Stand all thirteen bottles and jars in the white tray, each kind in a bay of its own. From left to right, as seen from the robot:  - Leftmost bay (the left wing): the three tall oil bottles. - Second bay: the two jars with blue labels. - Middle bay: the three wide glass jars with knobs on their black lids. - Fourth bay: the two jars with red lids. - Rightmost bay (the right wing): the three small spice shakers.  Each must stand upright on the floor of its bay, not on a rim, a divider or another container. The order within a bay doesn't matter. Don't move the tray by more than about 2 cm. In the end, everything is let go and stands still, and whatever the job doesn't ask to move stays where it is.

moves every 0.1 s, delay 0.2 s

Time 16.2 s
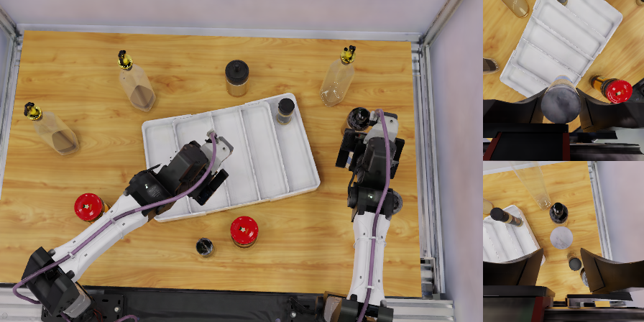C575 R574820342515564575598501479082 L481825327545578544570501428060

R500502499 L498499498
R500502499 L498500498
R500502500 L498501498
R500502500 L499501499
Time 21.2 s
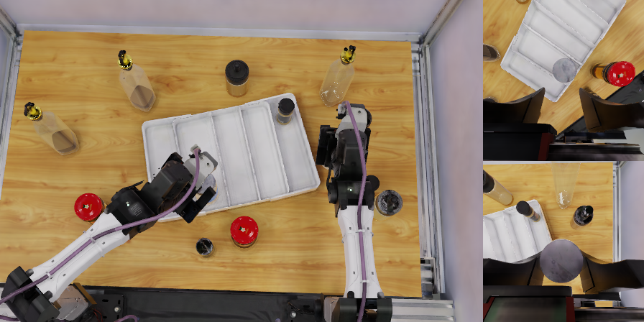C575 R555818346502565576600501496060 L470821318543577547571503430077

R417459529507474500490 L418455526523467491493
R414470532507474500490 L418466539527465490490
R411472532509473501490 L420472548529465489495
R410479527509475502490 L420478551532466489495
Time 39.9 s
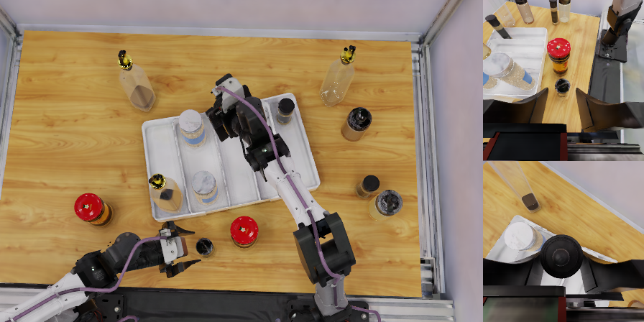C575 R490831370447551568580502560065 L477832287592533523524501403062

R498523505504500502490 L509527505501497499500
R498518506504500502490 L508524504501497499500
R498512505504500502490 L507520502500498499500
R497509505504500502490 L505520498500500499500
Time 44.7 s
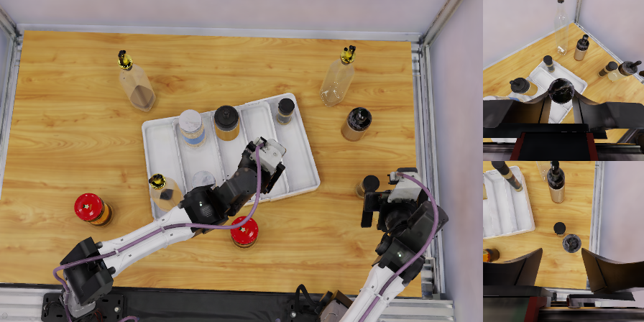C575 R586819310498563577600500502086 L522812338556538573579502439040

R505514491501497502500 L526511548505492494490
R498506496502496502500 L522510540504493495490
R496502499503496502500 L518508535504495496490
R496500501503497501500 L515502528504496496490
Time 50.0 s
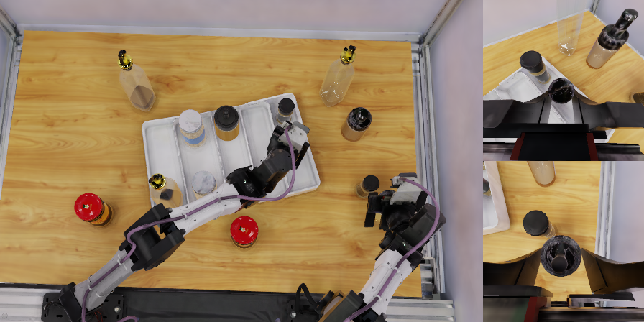C575 R592847315496563577600502503086 L538849359549535580585501448040

R500504502500500500466 L498505500499500501518
R500502501500500500466 L498505499499500502518
R501500501500500500476 L498505499499500502516
R500500501500500500487 L498506498
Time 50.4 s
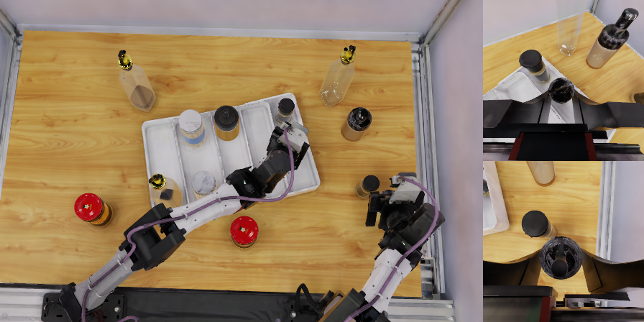C575 R592848316497564577600503502071 L538849359549533581585500448049

R501500501500500500487 L498506499
R500500500500500500487 L498506499
R500500500 L498506499
R502486503502499499490 L497503493498500503500
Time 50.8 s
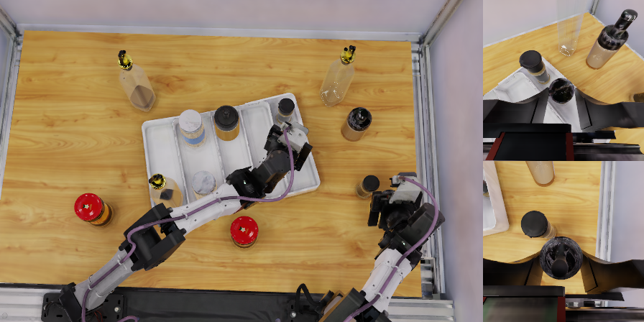C575 R592848316497563577600503502066 L538849359549533581585500448057

R504472506504499498490 L496499488497501504500
R504467505504499498490 L493486484497500504500
R503462505504498497490 L491467481498500503500
R498466498505496497490 L491443479
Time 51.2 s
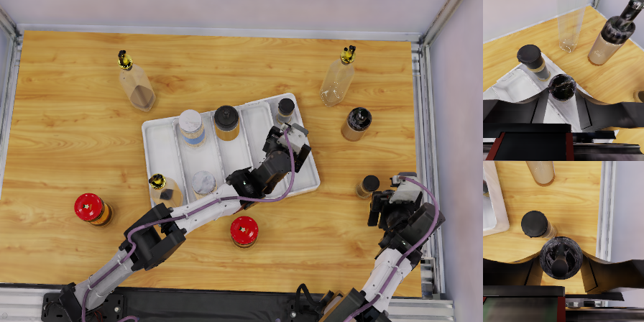C575 R592848315496564577600504502066 L536852358548537580585502448057

R493473489504494498490 L487430477
R483475478504493499490 L475417482500498497500
R475474470504492500490 L461413486500497498500
R461471473504492501490 L445414489497497499500
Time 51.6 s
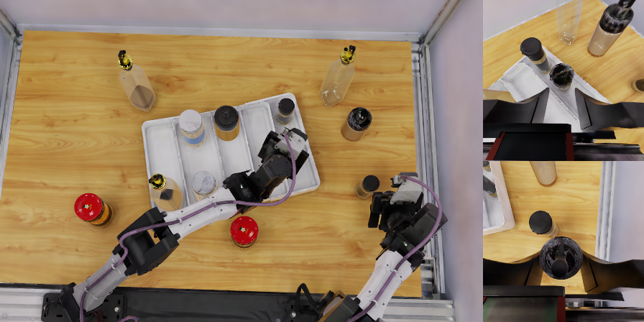C575 R591844313496565576600504502066 L533847352547542578584505446057

R451472477503491502490 L435417491494498500500
R441465494503489501490 L425423500493497500500
R436458507504488500490 L418430506494496500500
R432455524505487500490 L415439511496495500505
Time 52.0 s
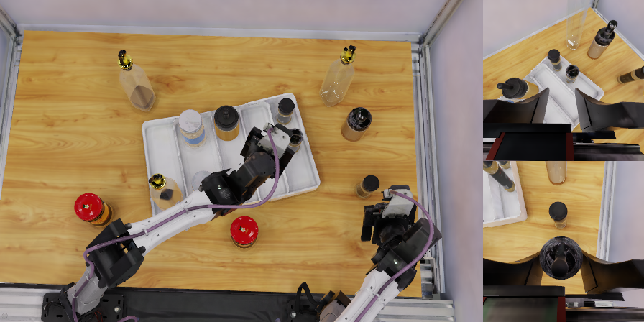C575 R582836306494563577600501507066 L519824349546544577585505447057

R435449537508488499490 L417444512499495500505
R436447548510489500490 L419443517506495496505
R435448554511490501490 L421441520511494493500
R435450560511493501490 L419445522517494491500
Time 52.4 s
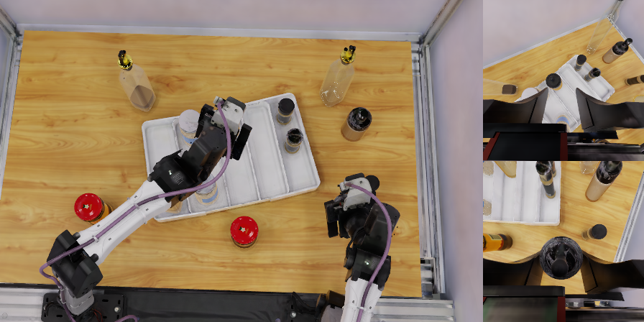C575 R558828311476564573596502529066 L494806356539546580589503455062

R434450564512495502490 L420442525522493488500
R434455566512498503490 L420455524525494488500
R433459566511500504490 L421464523526494488500
R433469564510502504490 L431480521524496491500
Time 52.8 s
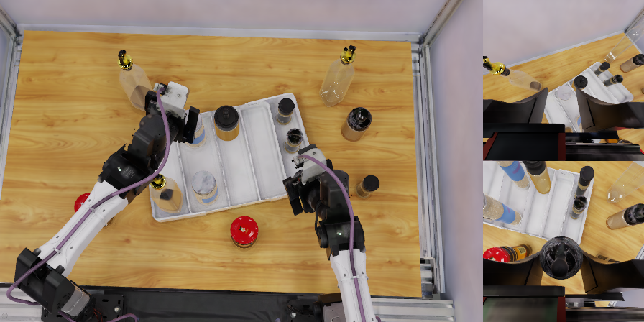C575 R534823324465566567589502545066 L465798364531537588594504466063

R433476562510502504490 L441489519521497493500
R437484554510502504490 L456499517514498495500
R443489548510502504490 L464506514508497496500
R456493537509502503490 L476499511507499496500
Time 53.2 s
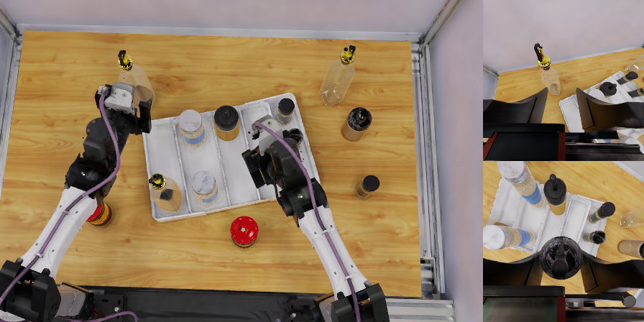C575 R512825339462568563587503550066 L440803371522525594597503476063

R465496529508502503490 L485497509505500496500
R475489524509502504490 L495495506504501497500
R481482522509502504490 L501492504504502497500
R487472522511502505490 L503490502504502497500
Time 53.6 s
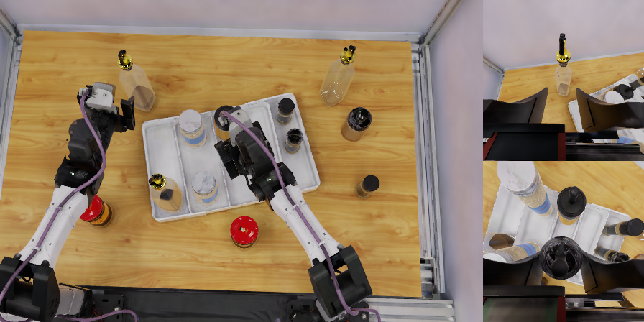C575 R499834345463571560586502551066 L430808374518522596598502481063

R490466522512502506490 L503490502504502498500
R492465521512502506490 L502491501504502498500
R492466519511502505490 L502492501503501498500
R493466519511502505490 L502493501503501498500
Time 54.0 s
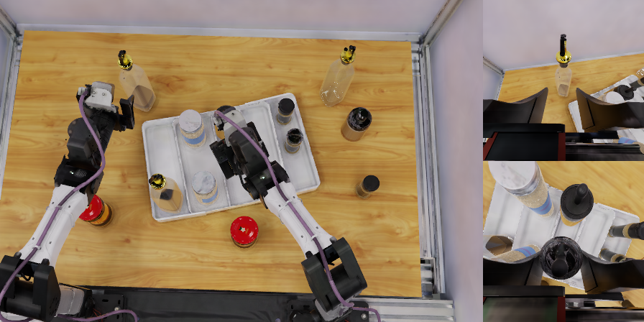C575 R497837346463572559586502551066 L431807374519521596598501480063

R493467518510502505490 L500494501
R493470516510501505490 L500495501
R495478511507501504490 L499497500
R499487505504501502490
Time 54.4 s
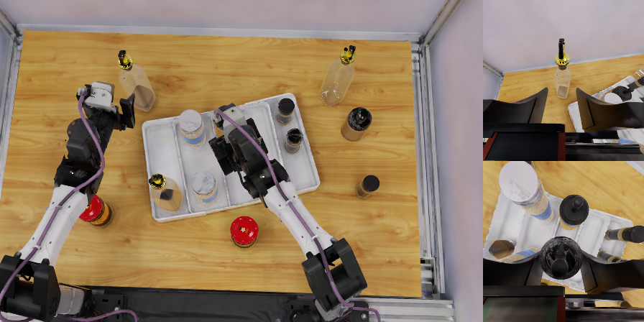C575 R496833349462568563587501550066 L431806375521519596598501479063

R501492501
R501493499
R500494499
R500494499
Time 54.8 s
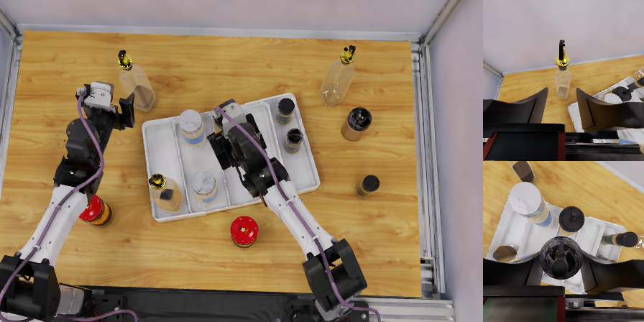C575 R495831351462565566587501549066 L431805375521518596598501479063

R500495499
R500496499
hold
hold
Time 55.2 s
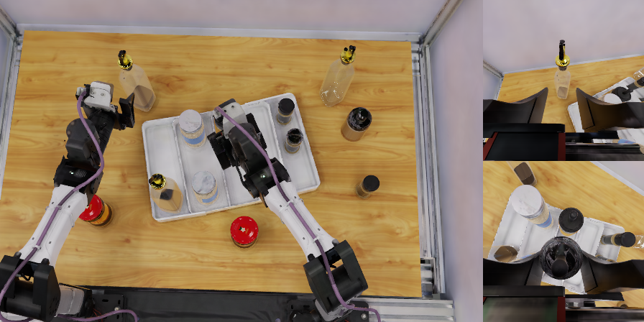C575 R495829351462564567587501549066 L431805375521518596598500479063

R500502499
R501503499
R501503499
R500503499
R500503499
R500503499
R501502499
R500502499
R501511498 L501494505502500500500
R502520497 L503488511503500499500
R502531496 L505491521503500499500
R503542494 L508494531503500499500
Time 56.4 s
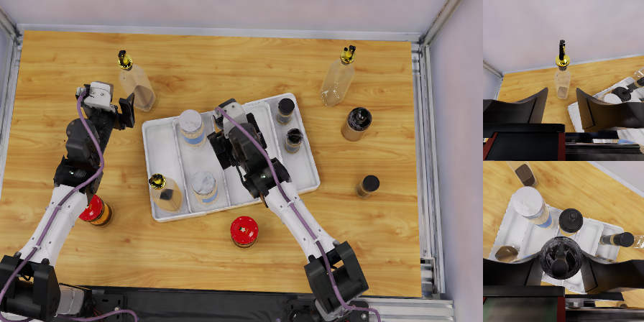C575 R495829351461564567587501549066 L431805375521518596598500479063

R503545494 L509499539
R502544497499499499490 L509504539
R499537501 L508505534502500500500
R498534502 L507503530502500500500
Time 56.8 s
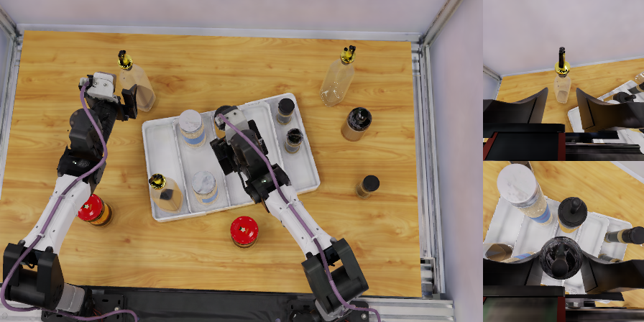C575 R496837349462564566587501549066 L433807382521518596598500479063

R499531501 L506501526
R499529500499500499490 L505501523502500500500
R500527499 L504499519
R501527498 L504496516
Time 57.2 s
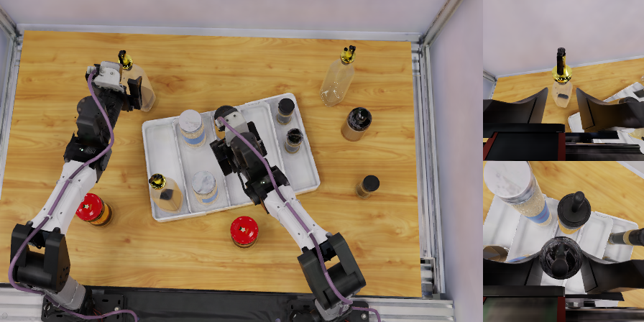C575 R495841350461563567587501549066 L434811388521521596598500479063

R502526497 L503493513503500499500
R503526496497500498490 L503492512503500499500
R503525496497500498490 L502493511503500499500
R503525496497500498490 L502494511
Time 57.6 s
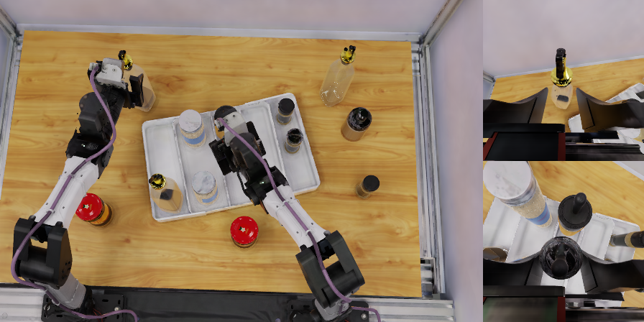C575 R495842351460562568587501549066 L434812390521521596598500479063

R503525495497500498490 L502495510
R504525495497500498490 L503495510
R504523495496500498516 L503495508503500500460
R502514497497500499516 L502495505502500500460
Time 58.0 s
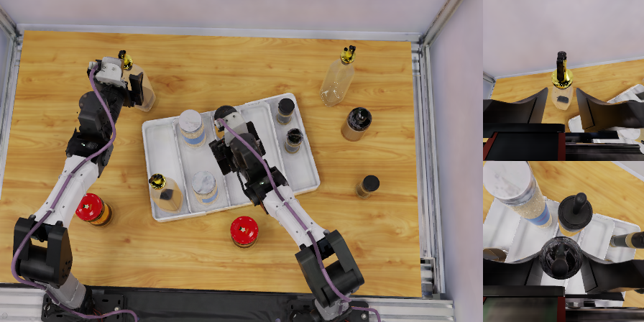C575 R495843351460562568587501549066 L434812391521520596598500479063

R500502500500500500514 L501496502502500500466
R501502498 L501496502501500500482
R503505496497500498500 L501496501501500500482
R504506495497500498500 L501496501501500500482
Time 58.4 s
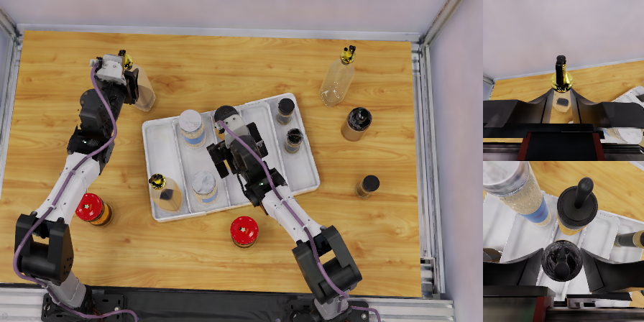C575 R495846351460562568587501549081 L435812392521520596598500479035

R503506495497500498500 L500496500
R507506489495500497500 L500472500506500499490
R510506483493500496500 L501448500512500498490
R511488482495500497500 L501440499510501498490
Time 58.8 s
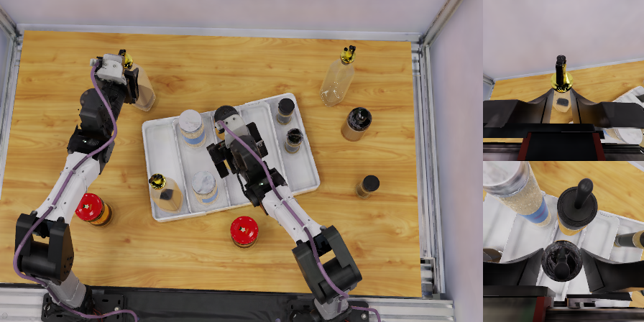C575 R495846351461562568587501549081 L435812392521520596598500479035

R510467482 L501431497510502498490
R510450482 L500416493511504498490
R510442482502499502500 L500406489512505498490
R510447484502498502500 L503404481513507498490
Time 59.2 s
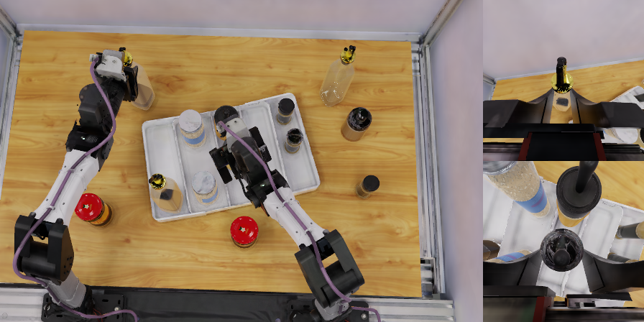C575 R498846346463568564587501549081 L435808393521522595598500479035

R510456485502497501500 L507402474515508498490
R514471472498492499500 L514417463514511498490
R519480459495487497500 L520434456512513499490
R521477441494482496505 L526453445508518500488
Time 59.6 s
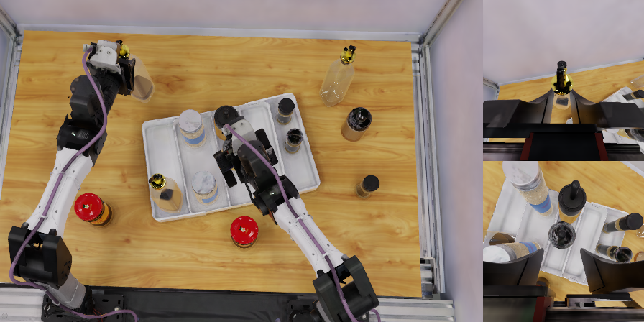C575 R500832341462566565587501550081 L436795391525521594597499475031

R523477425493479495505 L532467437506523500489
R517481416492479494506 L533484434502523501489
R512486412490481493500 L530495437499521501490
R506498419490486492500 L522490450502515501490
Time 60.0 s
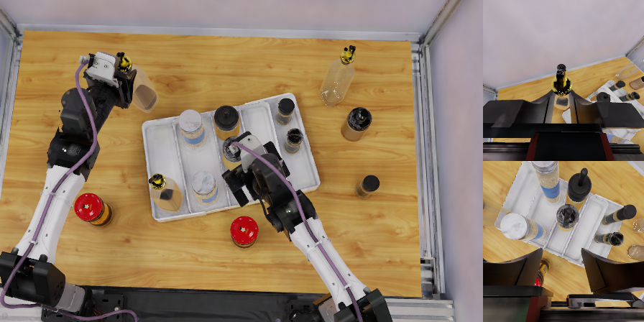C575 R506823327456568559580501560085 L441787379537520591593498462029

R504508428491492492500 L515482462506510500490
R504517443492495493500 L510475473509507499490
R504519455494498494500 L508471478511505498490
R504516470496500496500 L507472483511504498490
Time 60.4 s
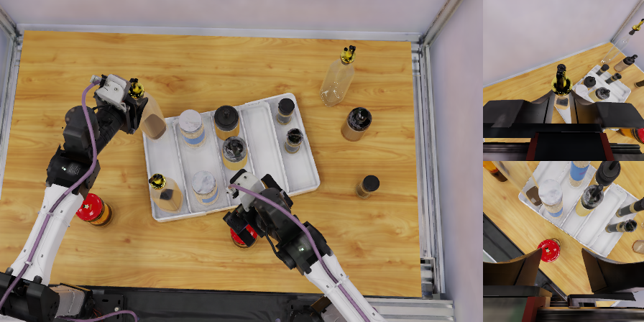C575 R506818304449572548569501572087 L447791366548527584587496451029

R504513480497501497500 L506474486510504498490
R505508489498502498500 L505474489510504498490
R505505495499502498500 L504474491510503498490
R505504497 L504475491510503498490
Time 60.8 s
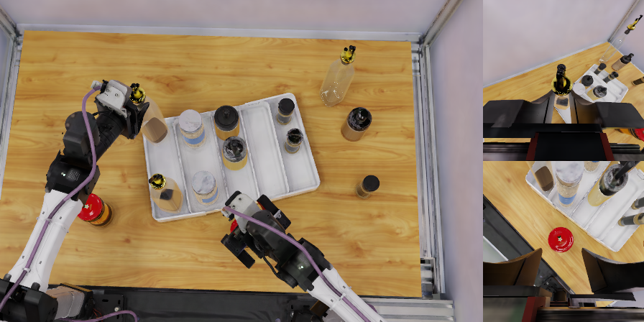C575 R506822294450575544567501574087 L448790363549526583587496450029

R504503497 L504475491510503498490
R504503497 L504475492510503498490
R504503497 L504477495509503498490
R504503497 L503484499506502499490
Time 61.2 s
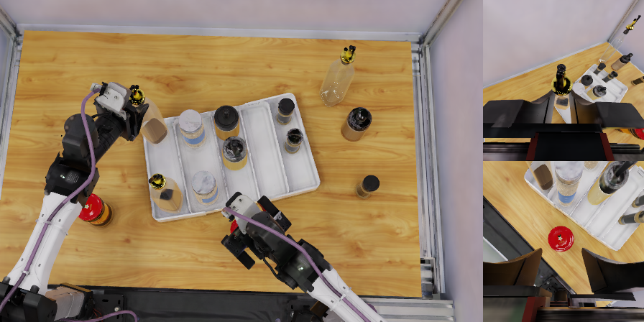C575 R506822294451575544568501574087 L448789362549525583586497450029

R502502498 L502494502503501500490
L501502502
L500505502
L500505502
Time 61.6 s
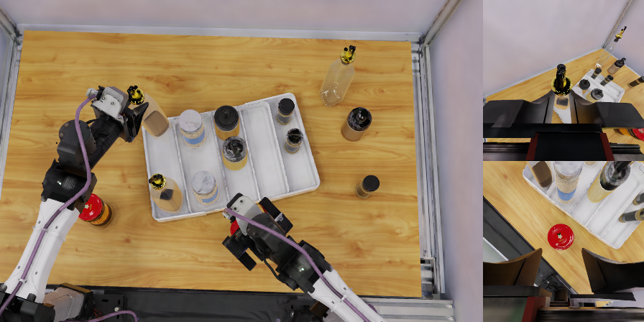C575 R507823293452576544568500573087 L449783361552517584585500447029

L500505502
L500504502
L500504502
L500504502
L500504502
L500504502
L500503502
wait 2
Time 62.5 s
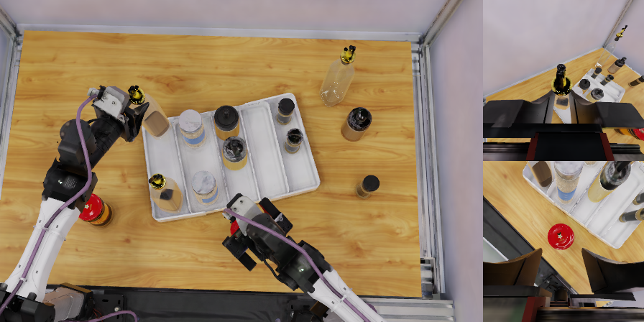C575 R507823293452576544568500573087 L449784361552518583585500447029

L499498499
L499498500
L499497500
L499497500
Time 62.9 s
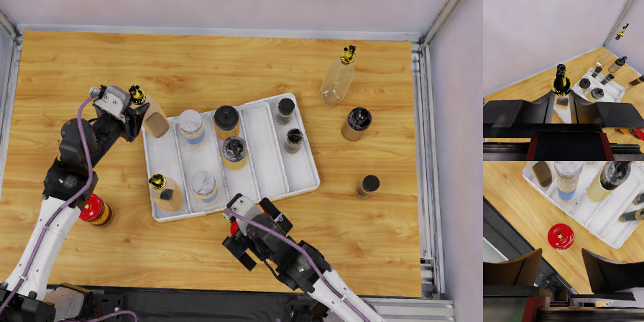C575 R507823293452576544568500573087 L449785361552519583585499447029

L499497500
R496501504501500502500 L499498501502499499490
R491503508502501503500 L499500502504499499490
R488511509503501504500 L497512505504498499490
R485518509503500504500 L495525508504498498490
R485523510503500503500 L495539507
R485522512503500503500 L495545505501498499490
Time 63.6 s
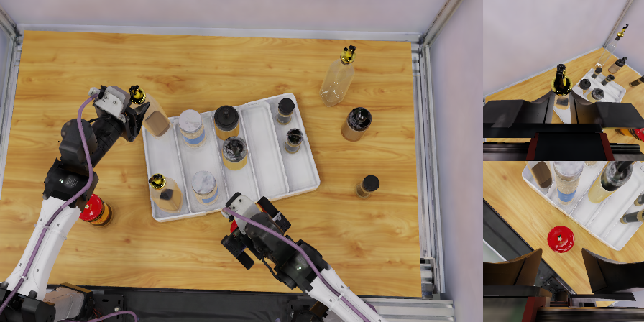C575 R506826294452576544568501573087 L449785362552518584585500447029

R486520513503500503500 L497541504501499499490
R487519513503501503500 L497535504
R490516510502501502500 L498528502502499499490
R493515507501500501500 L499525500
